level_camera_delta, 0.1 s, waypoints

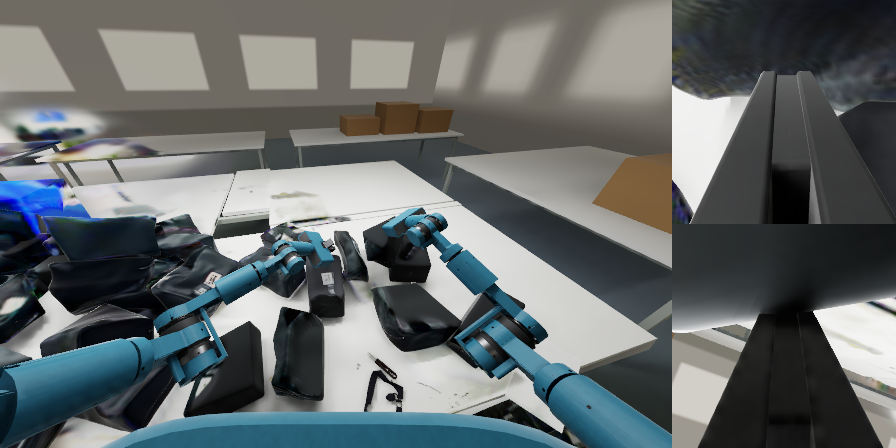R 230 505 763, -22 54 81, -83 33 -44, 0. L -15 605 705, 53 56 64, 48 42 -77, 0. Base. Camera 744, 0 56 83, 100 0 0

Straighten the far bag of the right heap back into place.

R500500500500500500500 L501507499500500500500 B500500500
